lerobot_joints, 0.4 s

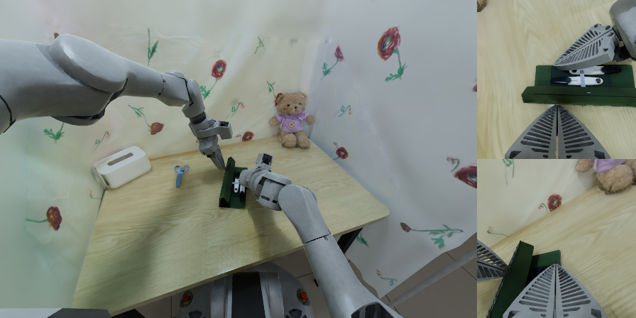R joints -70 4 -18 -108 40 -43 -38, 479 -12 18, 79 17 -59, -8 -93 -37, 0. L joints -26 13 138 -45 -61 5 -58, 494 86 45, 3 -28 -96, -99 8 -6, 0. Base. Camera -115 24 578, 78 -1 -63, -1 -100 -1
{"right_j1.pos": -70.5, "right_j2.pos": 3.6, "right_j3.pos": -18.0, "right_j4.pos": -107.9, "right_j5.pos": 39.8, "right_j6.pos": -43.3, "right_j7.pos": -37.6, "right_grip.pos": 0, "left_j1.pos": -26.2, "left_j2.pos": 12.8, "left_j3.pos": 138.0, "left_j4.pos": -44.9, "left_j5.pos": -61.1, "left_j6.pos": 5.1, "left_j7.pos": -58.1, "left_grip.pos": 0, "forward.pos": 0.0, "left.pos": 0.0, "turn_left.pos": 0.0}

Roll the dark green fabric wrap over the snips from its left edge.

{"right_j1.pos": -70.3, "right_j2.pos": 3.8, "right_j3.pos": -18.0, "right_j4.pos": -107.2, "right_j5.pos": 40.1, "right_j6.pos": -43.9, "right_j7.pos": -37.7, "right_grip.pos": 0, "left_j1.pos": -31.5, "left_j2.pos": 8.3, "left_j3.pos": 139.9, "left_j4.pos": -48.2, "left_j5.pos": -60.1, "left_j6.pos": 13.7, "left_j7.pos": -59.3, "left_grip.pos": 0, "forward.pos": 0.0, "left.pos": 0.0, "turn_left.pos": 0.0}
